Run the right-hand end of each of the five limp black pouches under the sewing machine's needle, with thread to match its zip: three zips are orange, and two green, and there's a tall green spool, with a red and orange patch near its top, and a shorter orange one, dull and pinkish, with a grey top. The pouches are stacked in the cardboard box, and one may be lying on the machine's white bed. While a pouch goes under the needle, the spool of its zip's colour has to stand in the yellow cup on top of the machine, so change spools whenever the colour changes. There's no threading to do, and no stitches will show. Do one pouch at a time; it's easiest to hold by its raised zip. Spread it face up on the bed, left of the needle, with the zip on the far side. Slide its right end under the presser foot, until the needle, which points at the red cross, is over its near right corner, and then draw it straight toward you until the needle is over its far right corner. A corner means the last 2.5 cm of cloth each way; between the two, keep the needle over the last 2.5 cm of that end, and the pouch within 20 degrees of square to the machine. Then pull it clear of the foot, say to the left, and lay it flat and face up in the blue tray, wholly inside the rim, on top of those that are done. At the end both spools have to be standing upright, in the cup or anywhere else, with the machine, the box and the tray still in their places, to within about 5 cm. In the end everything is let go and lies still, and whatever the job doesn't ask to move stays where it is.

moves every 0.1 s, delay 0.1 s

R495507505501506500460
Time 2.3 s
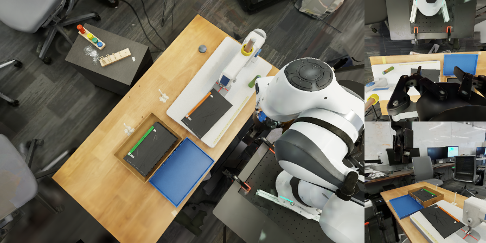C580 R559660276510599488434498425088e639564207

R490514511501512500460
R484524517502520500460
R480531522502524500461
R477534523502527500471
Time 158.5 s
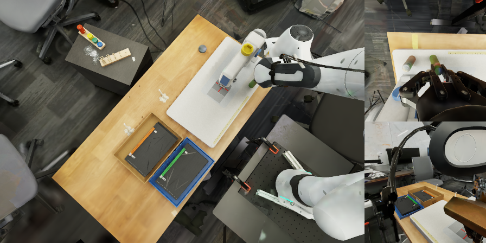C580 R589719348500600501439500421024e603574264

hold
hold
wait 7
R500500499500500500521
R500500499500500500521
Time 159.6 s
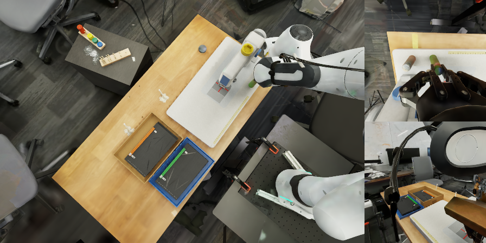C580 R589719348500600500439500420024e603574264

R500500499500500500521
R500500499500500500513
hold
hold
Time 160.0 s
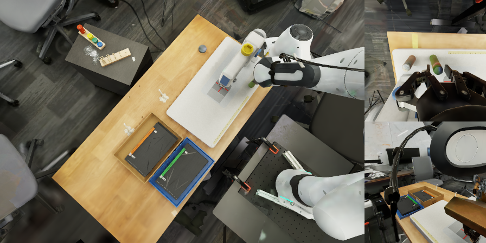C580 R589719348500600500439500420045e603574264

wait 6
R500489499
R500479499
R503464503500500500510
R507452508500500499510
R516458518501500499507
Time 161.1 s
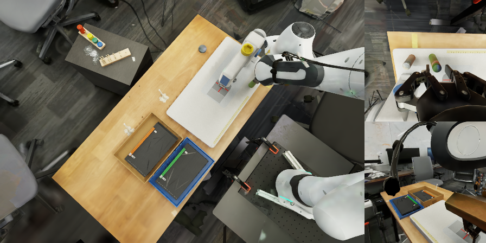C580 R589717348499600500439499421048e604573263

R523470527
R529485532
R531496534
R526501528
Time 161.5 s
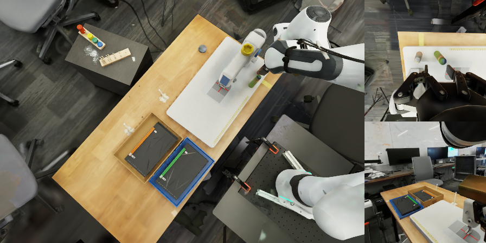C580 R594706355498600501439499421055e608570260

R520510525
R514515521
R511517519
R510516518
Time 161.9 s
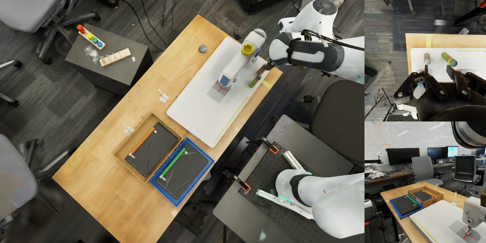C580 R599707360499600500439500421055e608573264

R508513516
R506512513
R504511511
R503511509
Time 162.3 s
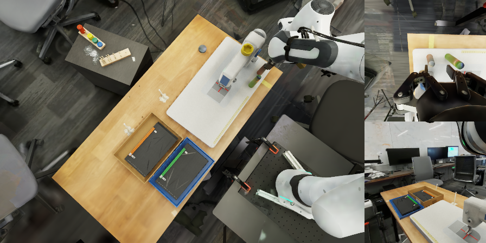C580 R601710363500600499439499421055e607575267

R502512509
R502513509
R502510509
R501508510
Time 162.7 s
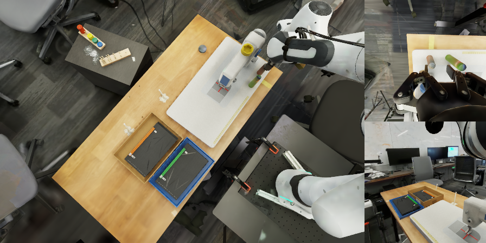C580 R602713362500600498439498421055e606576269

R501505510
R501504510
R501503510
R501503510
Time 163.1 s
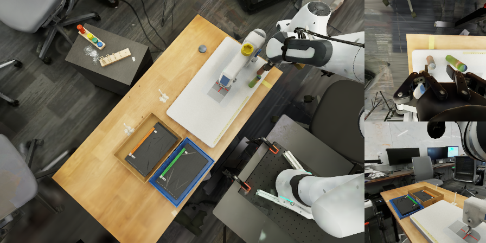C580 R602714363500600498439498420055e606577270

R501503508
R501503505
R500502503
hold
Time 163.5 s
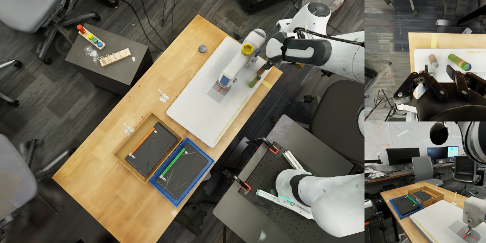C580 R602714365500600500439500421055e606578271

hold
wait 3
R501506499
R502513500
R502522500
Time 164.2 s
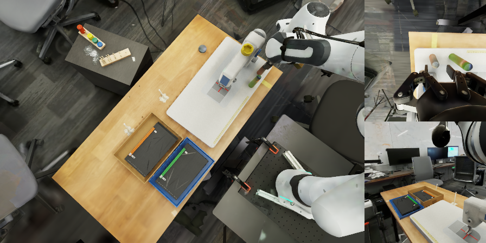C580 R602715365500600501439500420055e606578271

R501528501
R501526501
R500522501
R500513502500500500484
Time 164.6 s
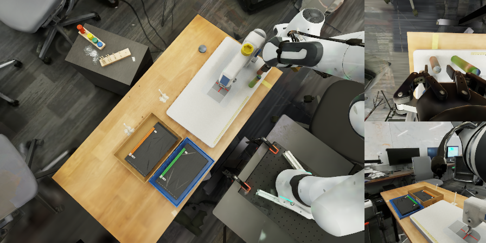C580 R602721365500600500439500421055e605581274

R499506502500500500484
R499501502500500500487
R499500502
hold
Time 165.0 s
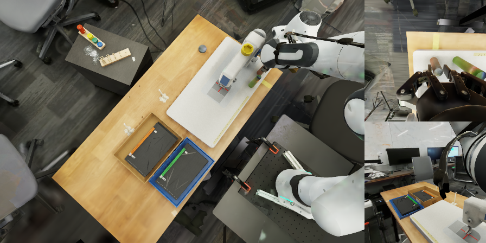C580 R602724365500600500439500420039e604582276

hold
hold
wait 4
R500499499500500500460
R500499499500500500460
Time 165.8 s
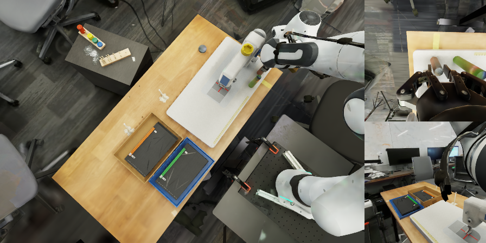C580 R602725365500600500439500421038e604583276

R500499499500500500464
R500499499500500500473
R500499499500500500475
R500499499500500500475
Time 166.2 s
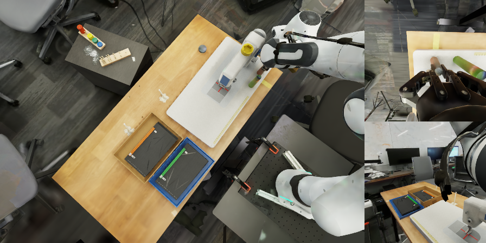C580 R602724365500600500439501421025e605582276

R500499499500500500475
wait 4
R500488499
R500477499
R499456499
R500438497
R498423494501500500490
R495415492504501500490
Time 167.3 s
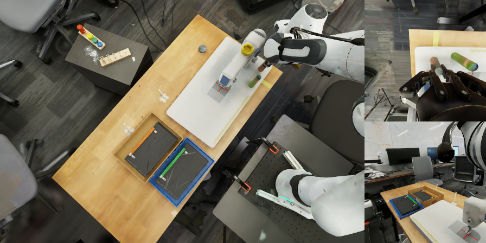C580 R601715367499600502440501420025e606578272

R490413489508502501490
R486415483510502502490
R483420480511502503490
R481423478512502504490
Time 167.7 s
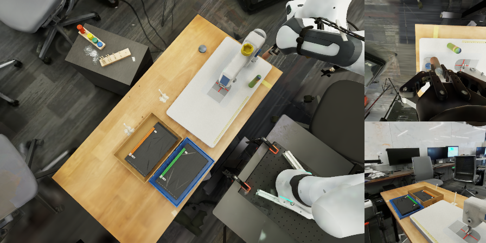C580 R597690369496599512441507420025e611569258

R476437482511503504490
R471451486511503503490
R464471492510503502490
R462486497510502502490
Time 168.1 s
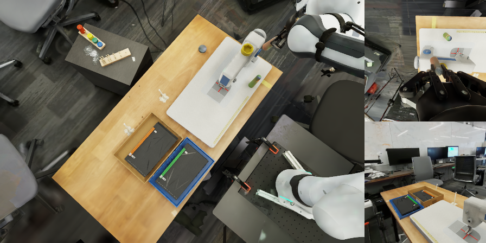C580 R588670367491597523440513421025e616563244

R470496499507502501490
R475502500506502501490
R481503502505503500490
R482503503505503500490
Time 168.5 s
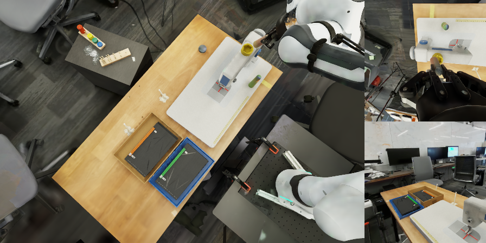C580 R578668366488595529440516422025e616563242

R484504504505503500490
R486505504504502499490
R490507504503502499490
R493509503502502499490
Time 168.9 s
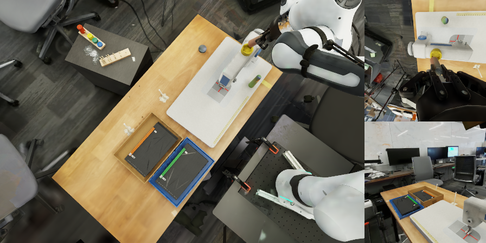C580 R573668367487594532439518423025e615563242

R495511503502502499490
R496512503501502499490
R496512502
R496508502
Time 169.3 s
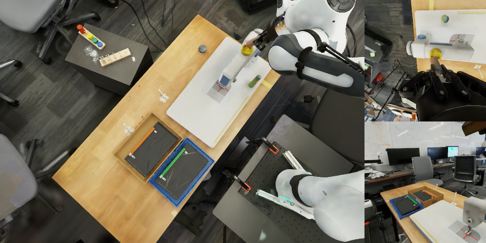C580 R572670367487594533440519423025e614563244

R497505502502503500490
R497503502502503500490
R498502501
R498503501
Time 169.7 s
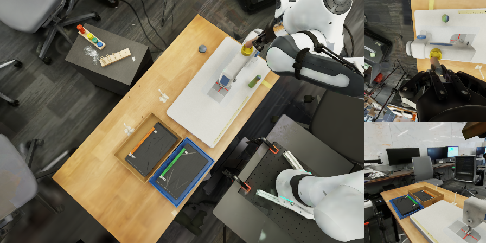C580 R572671368488594533439519423025e613563244

R498503501
R499502501
hold
hold
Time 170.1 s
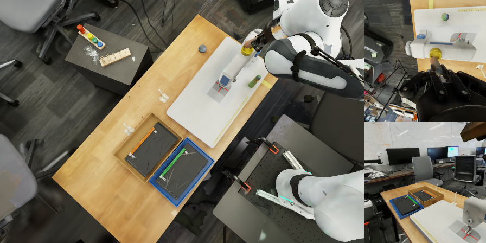C580 R571672368488593534438520424025e613564245

hold
hold
hold
hold
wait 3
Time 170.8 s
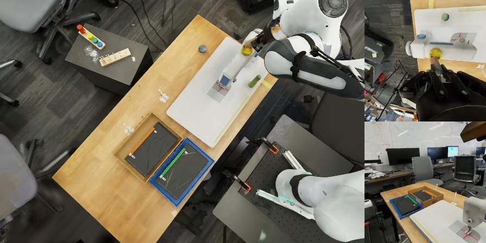C580 R571672368488593535438520425025e613564245

hold
R501503498
R502506496
R502508494
R502510494
R502510494
